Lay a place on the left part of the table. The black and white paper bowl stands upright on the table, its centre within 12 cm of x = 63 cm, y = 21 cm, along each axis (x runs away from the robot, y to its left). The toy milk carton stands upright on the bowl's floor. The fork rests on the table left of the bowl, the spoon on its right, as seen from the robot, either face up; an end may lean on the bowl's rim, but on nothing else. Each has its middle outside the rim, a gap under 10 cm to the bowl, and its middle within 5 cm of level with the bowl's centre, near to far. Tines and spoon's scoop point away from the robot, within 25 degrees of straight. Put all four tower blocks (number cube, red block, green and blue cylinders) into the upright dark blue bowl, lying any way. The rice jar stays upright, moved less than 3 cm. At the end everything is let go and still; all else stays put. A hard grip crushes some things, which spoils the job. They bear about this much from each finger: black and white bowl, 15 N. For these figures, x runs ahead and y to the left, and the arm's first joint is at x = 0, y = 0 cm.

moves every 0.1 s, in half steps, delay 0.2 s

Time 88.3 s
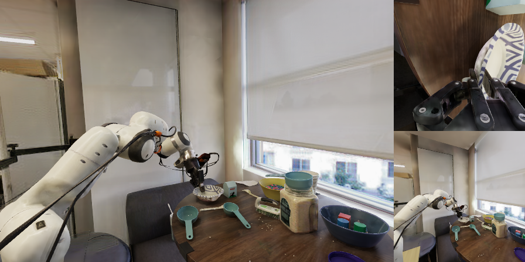C505 R504597486534575444540434436022e436521416

hold
hold
hold
hold
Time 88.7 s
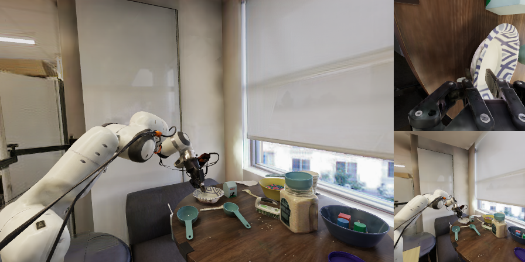C505 R504596486534576444539435436028e436521416

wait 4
R492486510
R486472521
R487454531504500501500
R489442537508502503500
R515446524519502507540
R538454511530504512540
R561464496538504518540
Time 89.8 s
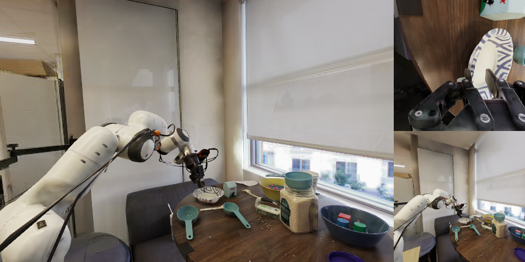C505 R505589491536579450538438431036e437520415

R575466486545504522536
R577466480550504522527
R569468478552504522517
R558470478550502522509
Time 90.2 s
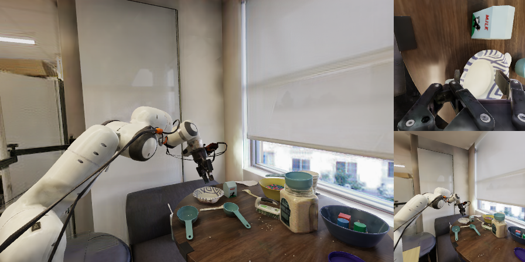C505 R520584491529590468539459417072e442517408

R547474480544502520500
R527480484535500516500
R517488489529500514500
R508492494525498513500
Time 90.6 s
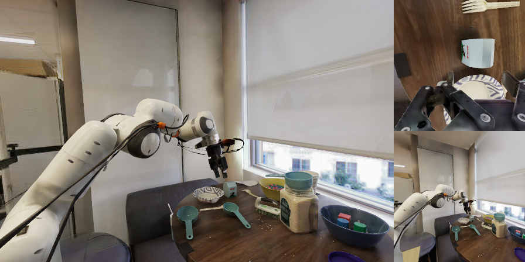C505 R532581489522597487538479410076e446513399

R506496496521498512500
R502496494519498511500
R496496494514498509500
R491500495511496510500
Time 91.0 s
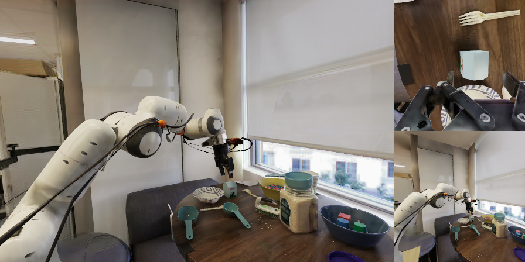C505 R537580488519598498537491408076e449512395

R486506497509496510500
R485510499507496509500
R486514497508496507500
R487514500508496507500
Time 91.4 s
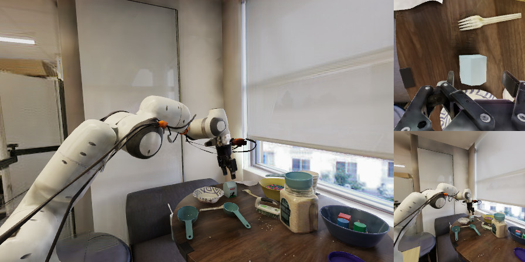C505 R539580488517598502537496407076e450511393

R485510499506496506500e505492480
R482504498504496506500e504492482
R483502500504496506500
R485502499
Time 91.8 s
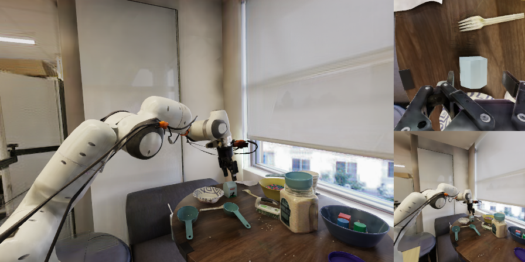C505 R539582488516599505537499407076e451511392

R488504498
R487504500
R490502499
R494500498
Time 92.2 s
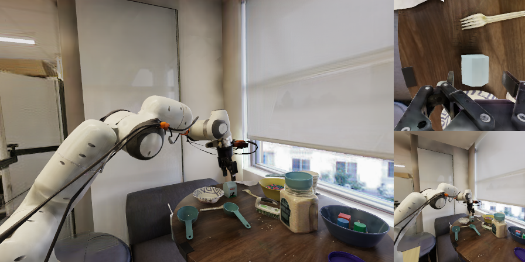C505 R538582488515599506538500407076e451511391

R498496495
R499496496
R499494496
R497496497
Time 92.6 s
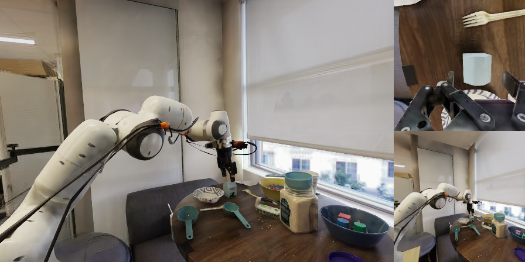C505 R538583488514599506539500408076e451511390

R496498499
hold
hold
hold
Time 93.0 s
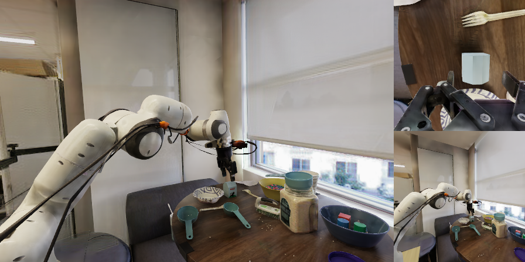C505 R537582487515599506539500408076e451510390

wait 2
R504512501
R504526499
R506542500
R508554501
R510558501
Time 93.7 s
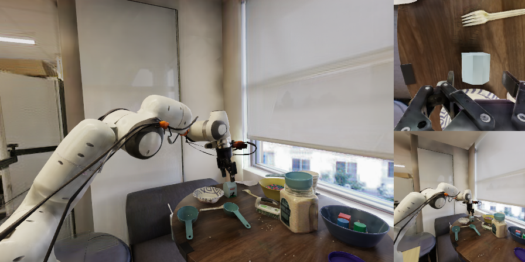C505 R537585487514599506539500408076e451511390

R511560504
R511544506500500500460
R510528508498500499460
R510514508499500497460
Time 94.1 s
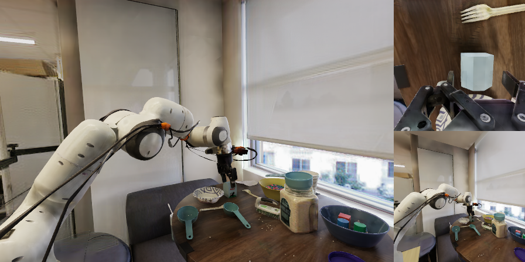C505 R537592486513599506540501408068e452511390

R510506508499500497460
R510506508499500497460
R511506506499500497460
R511506506499500497460
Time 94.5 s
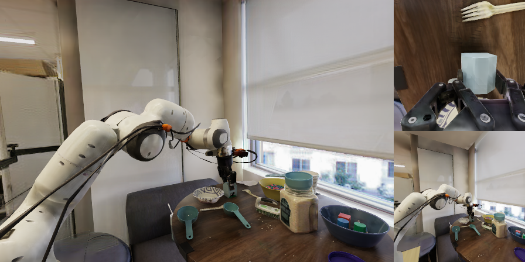C505 R537592487513599507540501408050e452512390

R510506508499500497460
R508506507
R506506506
R504506506
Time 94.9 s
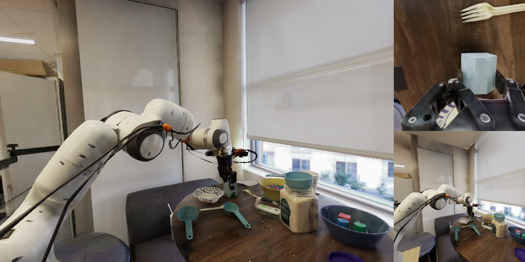C505 R538592487515599506540500408050e453512390

R503506503
R500488500
R498468499
R493426495
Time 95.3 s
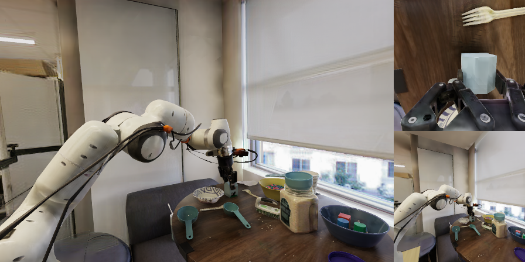C505 R539592488515599507540500408050e453513391

R486386493
R467382484
R445396477
R416428462
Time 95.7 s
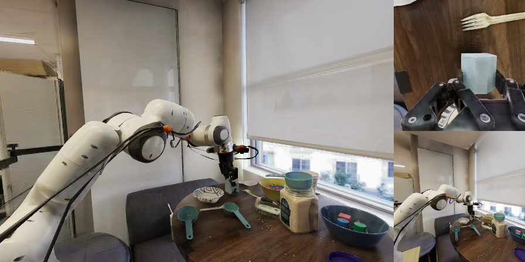C505 R540583488517598506539499408050e451511390

R394454451498500506490e433416437
R379474439497500508490e422410426
R378490432
R380500431
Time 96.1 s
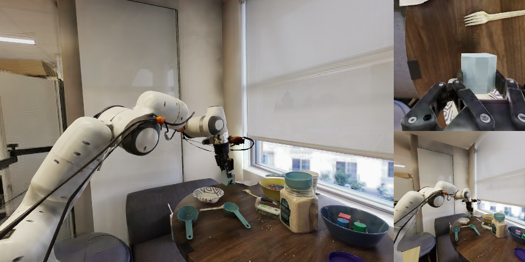C505 R530577486515599506540500408050e446505387

R390520432
R400532435
R420528445
R436530452
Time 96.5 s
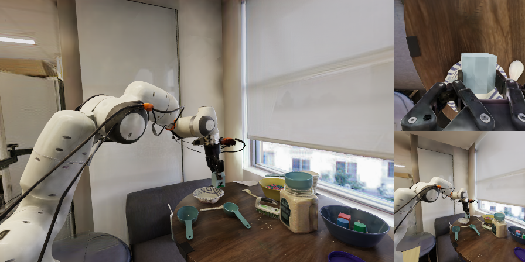C505 R518581482514599506541500409050e440498382

R451528460
R457526466
R462516470
R469510474
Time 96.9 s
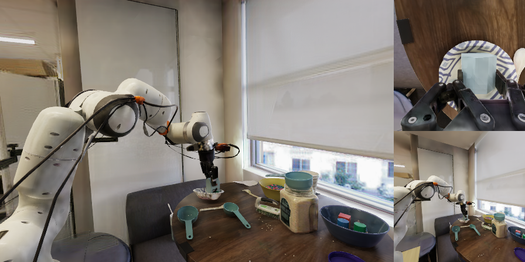C505 R514587479514599505541499409050e436496380

R474504476
R476504477
R478504478
R477504479
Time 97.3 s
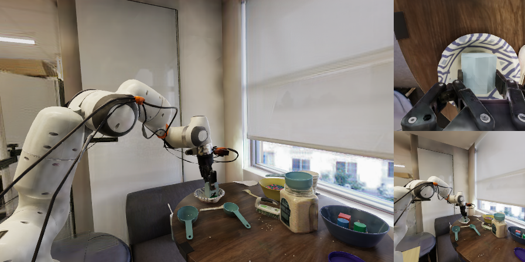C505 R513590478513599506540500409050e436495379

R479504480
R481502481
R483500481
R482500479
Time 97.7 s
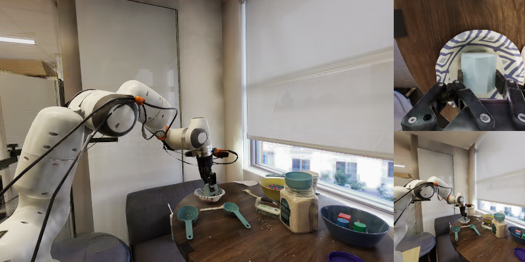C505 R513591478513599506540500408050e436495379

R482500479
R482500479
R482500479
R482500479
R483500483
R486496491
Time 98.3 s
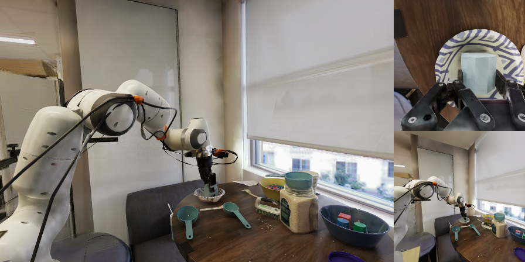C505 R512592477514599506540500408050e435495379

R491494497
R496494501
R501496504
R502496505
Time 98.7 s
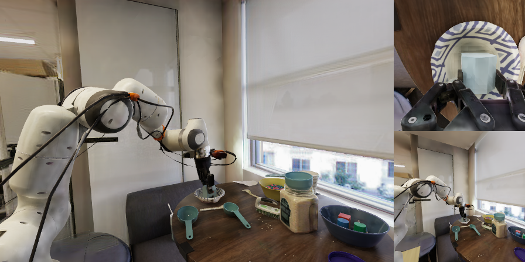C505 R510591475514599505539499408050e433493378

R504498506
R504500506
R504500506
R504500506
R504500506
R504500506
R502500505
R503500503
R503502503
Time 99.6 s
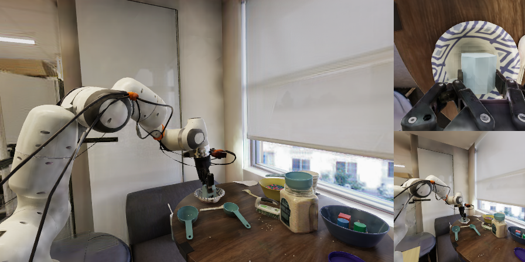C505 R510591475514599506539500408050e433493378

R501502503
R501504503
hold
hold
hold
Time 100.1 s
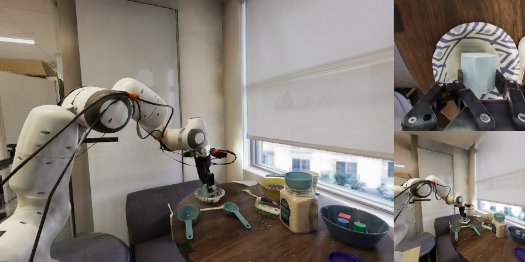C505 R510591476514599506539500408050e433493378

hold
hold
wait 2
R498498499500500500518
R498498499500500500518
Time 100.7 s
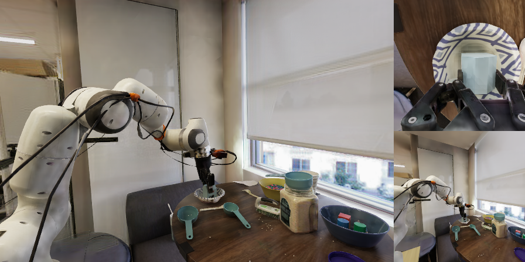C505 R511591476514599506540500408050e434494378

R499498497500500500518
R499500497500500500512
R499502497
R497502497
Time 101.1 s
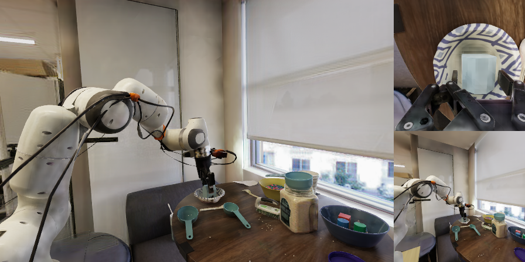C505 R511591476514599506540500408069e434494378

R497502497
R497502497
R497502497
R497502497
R497502497
R497502497
R497482497
R495464496
R501444496500506500500
R508428496500512500500
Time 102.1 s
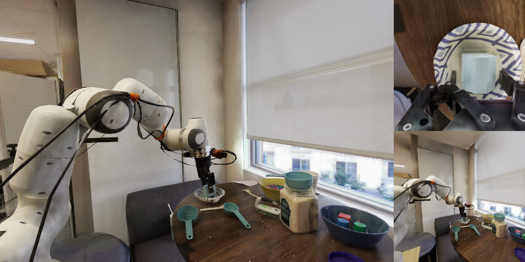C505 R510590476513599507540501408069e433493378

R528438504506524502500
R545456511509536503500
R560480517513548506500
R571498521514554509500
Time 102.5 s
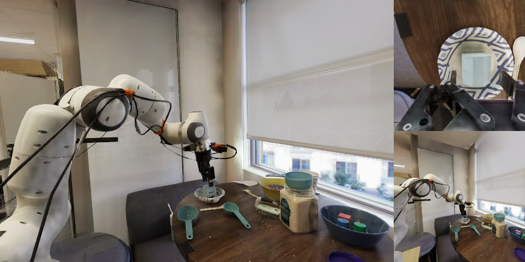C505 R512582477514599508533503406069e432493377

R577508529515556512478
R579512534517558512478
R579512540517558512481
R579512542517558512490
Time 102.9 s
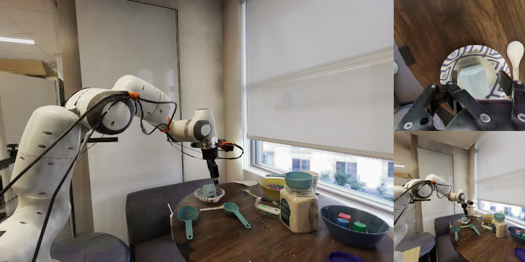C505 R523581478513598513504512401051e438496379

R578510544516558514500
R579508542516558514500
R579508540514558515500
R581510541514558515500
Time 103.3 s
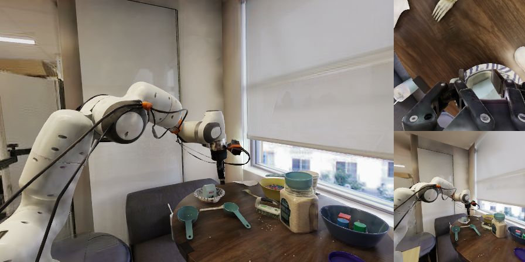C505 R531582482512598517480519404046e444501381

R581510541514560515500
R581512541514558515500
R580518538513558517500
R580522538513558517500
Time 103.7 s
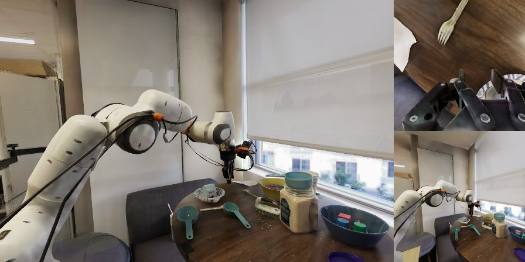C505 R543583486511597522451524416046e452509386

R580526536513558517500
R577530535513556517500
R560526529510542514500
R552528527507536511500
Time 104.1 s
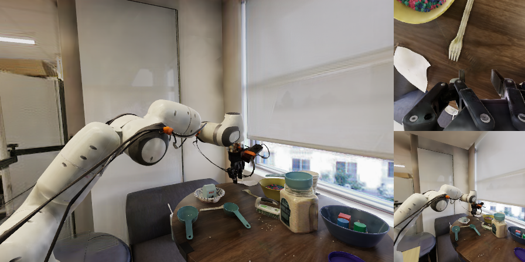C505 R552585489509596527429525434046e457517390

R543526523505530510500
R537526521504528508500
R534524518502524507500
R528520512501518504500
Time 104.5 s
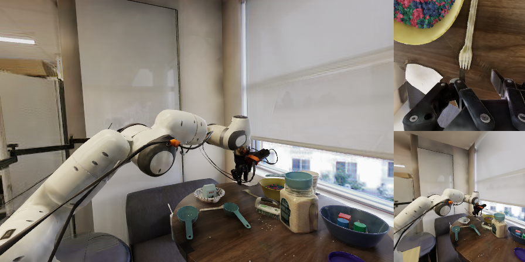C505 R557588492508595529421524443046e461524393

R522520510499514504500
R518522508499512502500
R517526506497512501500
R515528505497510501500
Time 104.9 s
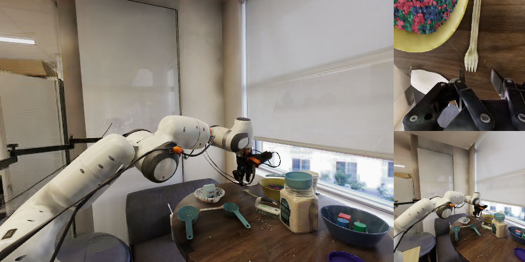C505 R559590493507595530418523448046e462528395

R515524505497510501500
R515518505497508501500
R514514503498508499500
R512512502498508499500
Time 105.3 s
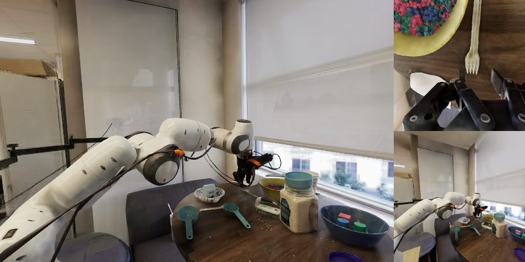C505 R559592494507595530417522449046e463530396

R511510500498508499500
R511510500498508499500
R508510501498506499500
R506508502
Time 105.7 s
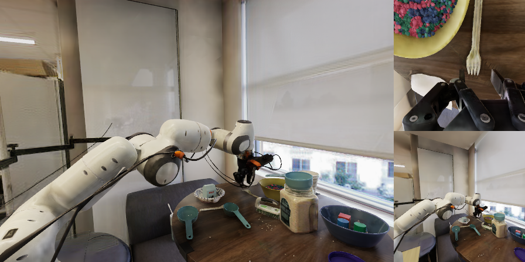C505 R560593494508595530416522451046e463531396

R504504501
hold
hold
hold
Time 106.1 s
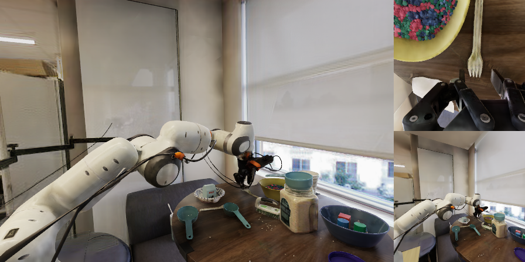C505 R561594495508595530415522452046e463532397

hold
hold
R497500497
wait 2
R500510500
R502518501
R501522503
R501524503
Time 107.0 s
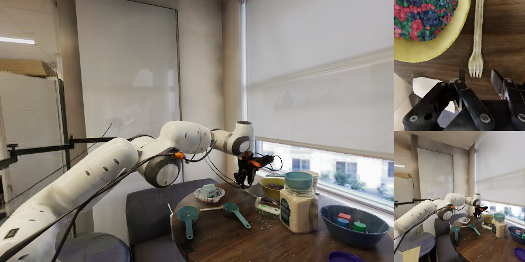C505 R561594494508595529415522452046e463533397

R503524503
R504522506
R506522506
R507522509
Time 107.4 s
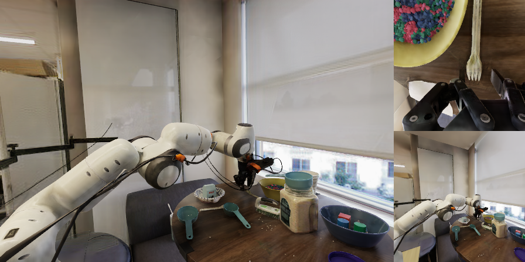C505 R560597494507596529415521452046e464534398

R507518509
R509512510
R510506508
R510504508
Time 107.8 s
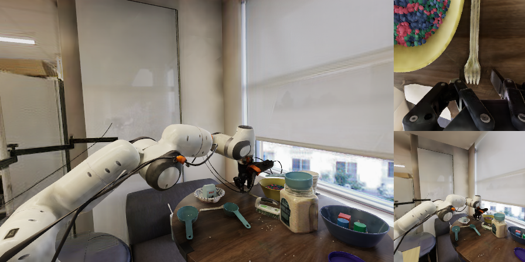C505 R560600494506596528415519452046e464534398

R510502508502500494500
R510502508
R509504505
R506504502
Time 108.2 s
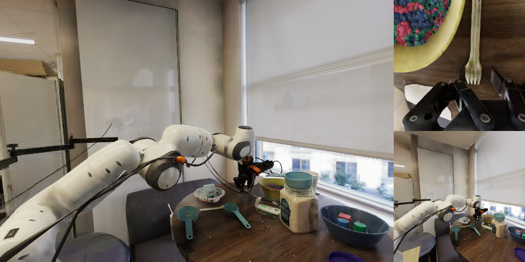C505 R561599495507595529415521452046e464535398

R504504499
hold
hold
hold
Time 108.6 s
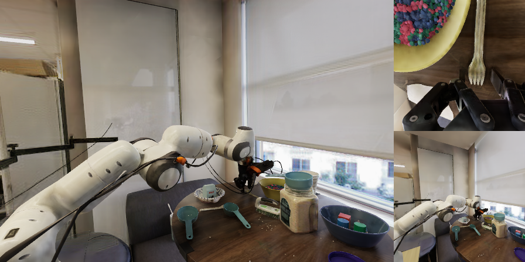C505 R561600495508595529415522452046e464535398

hold
R498504499
R498510499
R498510499500498500460
R498510499500500500460
R498506499500500500460
